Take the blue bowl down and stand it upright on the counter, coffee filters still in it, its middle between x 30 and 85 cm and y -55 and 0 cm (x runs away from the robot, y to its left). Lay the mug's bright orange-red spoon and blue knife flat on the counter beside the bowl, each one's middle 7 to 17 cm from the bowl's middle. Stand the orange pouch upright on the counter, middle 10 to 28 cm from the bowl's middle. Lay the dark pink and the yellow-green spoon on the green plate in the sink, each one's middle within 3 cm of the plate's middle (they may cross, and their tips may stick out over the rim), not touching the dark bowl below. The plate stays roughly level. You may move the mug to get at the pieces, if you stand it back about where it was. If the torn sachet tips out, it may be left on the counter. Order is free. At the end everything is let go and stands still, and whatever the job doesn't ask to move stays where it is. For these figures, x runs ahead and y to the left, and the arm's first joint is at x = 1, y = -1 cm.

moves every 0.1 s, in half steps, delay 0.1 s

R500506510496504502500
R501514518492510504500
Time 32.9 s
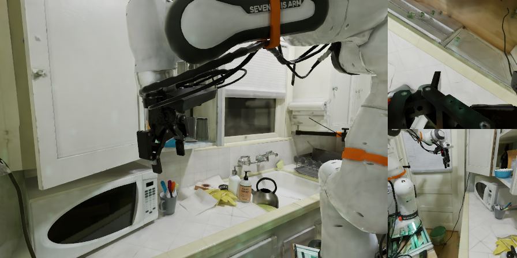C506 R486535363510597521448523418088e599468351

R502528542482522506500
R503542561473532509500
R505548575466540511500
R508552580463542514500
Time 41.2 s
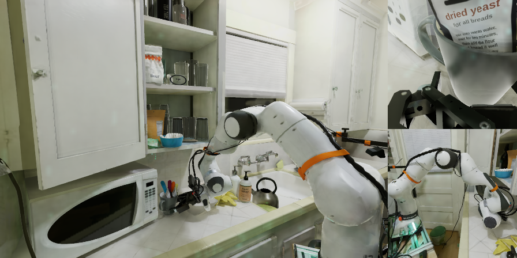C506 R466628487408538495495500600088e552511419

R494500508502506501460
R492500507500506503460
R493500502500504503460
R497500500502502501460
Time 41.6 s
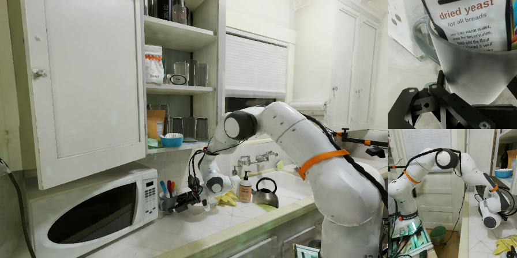C506 R466628488407538497497501600078e552511419

R498502499502500501460
R500502500
hold
hold
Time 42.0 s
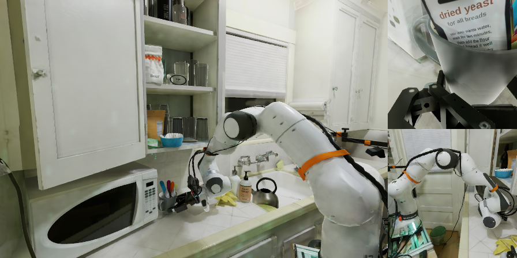C506 R465628488407537498498501600078e552511419

hold
R503498500
R503494500
R503492500
R503494500
R503494500
R503494500
R503494500
R503494500
R503494500
R503494500
R503494500
R503494500
R503494500
R501494498
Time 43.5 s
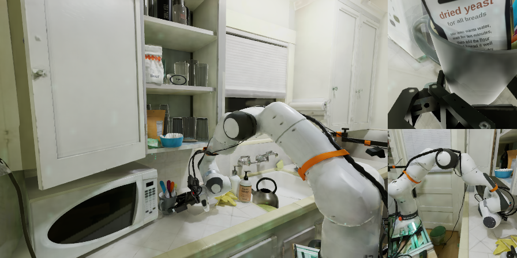C506 R465628488407538498498500600078e552511419

R500494497
R500494497
R498494496
R502492491
R505490487
R515490471
R523488457500496500490
R536488434500494500490
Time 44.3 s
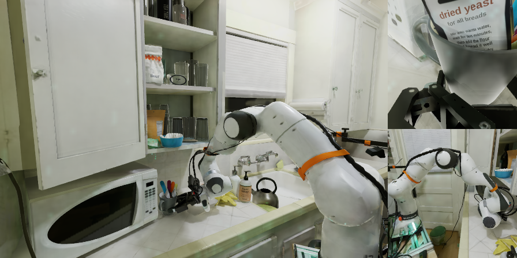C506 R466628487407537498498500600078e552510418

R546488419500490500490
R541488428498490499490
R545488421498488499490
R549488414498486499490
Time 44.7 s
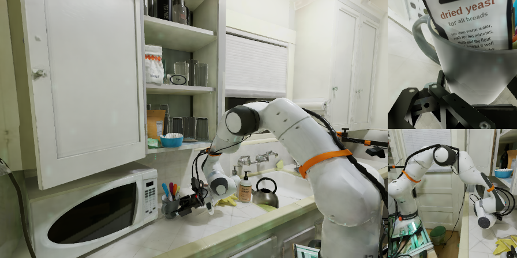C506 R471628479407537495494500600078e553506417

R542486426500488500490
R540486420499486502490
R541486412500484500490
R534486425498486499490
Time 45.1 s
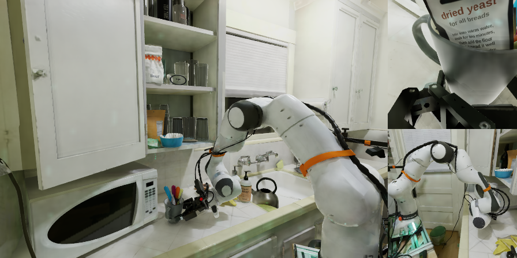C506 R476628469408537490489500599077e555502415

R524486417498484499490
R516486408500482500490
R507486419499484502490
R495486412499482502490
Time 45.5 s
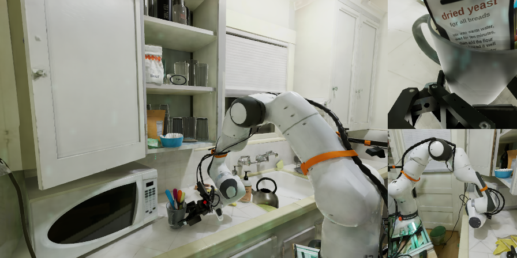C506 R479628458409538484482500598077e556499413

R484484406500480500490
R483484421500482500490
R474484416498480499490
R467486418498480499490
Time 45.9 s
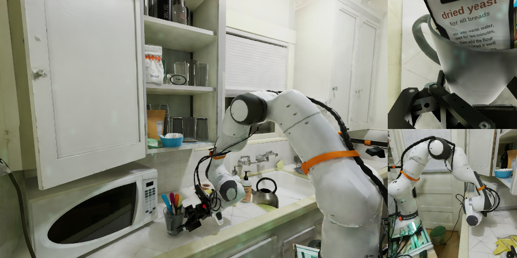C506 R477628447410537477475500597077e555498411

R470486431500482500490
R471486437501484498490
R476488446501486498490
R480488451501488498490
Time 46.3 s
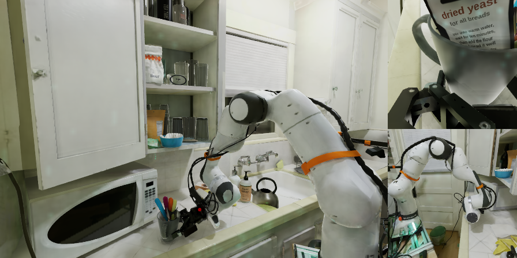C506 R472628437412536469467500594077e553497408

R484488459501488498490
R487490465502490497490
R491490473502492497490
R491492475501492496490
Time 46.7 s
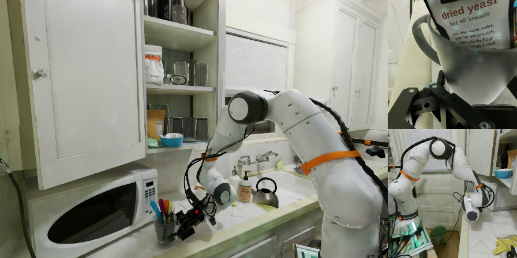C506 R469628432413536465463500593077e552497407

R493496477501492496490
R493498477501494496490
R492500478501494496490
R492500481502494497490
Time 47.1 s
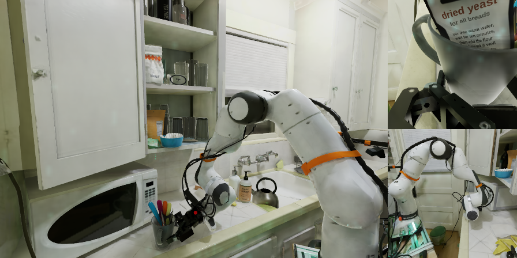C506 R468628430414535463461500592077e552497407

R495500486502496497490
R497500490502496497490
R499500494501496496490
R499500494
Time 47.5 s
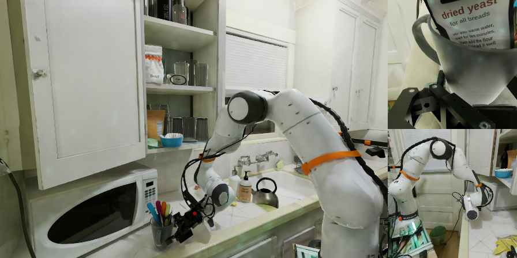C506 R468628428414535463460500592077e551497406

R499500494
R498498496
R497496498
R499494502
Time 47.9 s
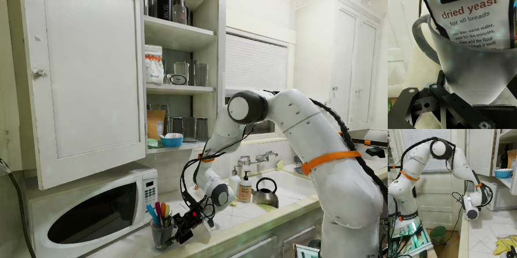C506 R468628427415537461458500591077e551497406

R499494504
R501494506
R501496506
hold
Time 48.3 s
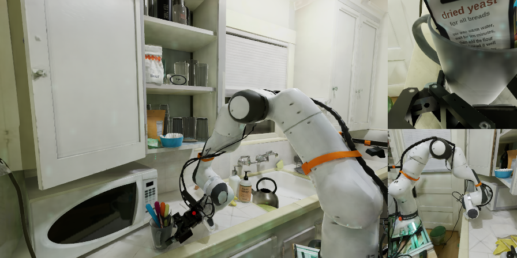C506 R467628427416537461458500591077e552497406

hold
hold
hold
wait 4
R500502500500500500514
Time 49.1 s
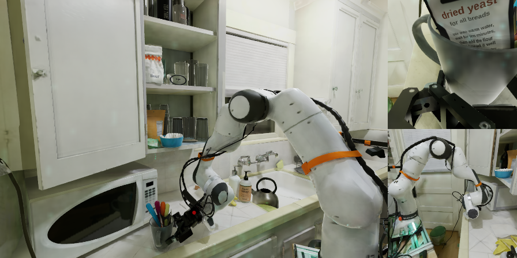C506 R468627428416537461459500591077e552497406

R500502500500500500511
R500502500500500500511
R500502500500500500505
R502506497
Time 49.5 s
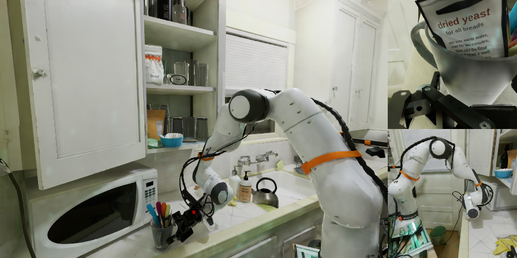C506 R467627428415537461459500591088e552496406

R504508495
R504508495
R504508495
R504508495
R502506497
R501506498
R516498505
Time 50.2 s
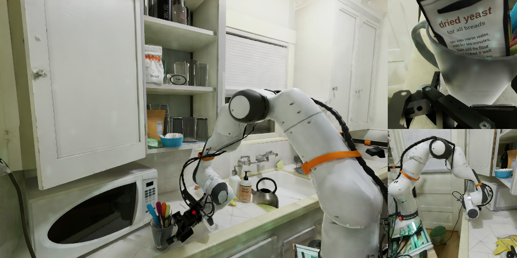C506 R467627428416537461459501591088e552496406

R530490513
R554478525
R574464535
R568458533
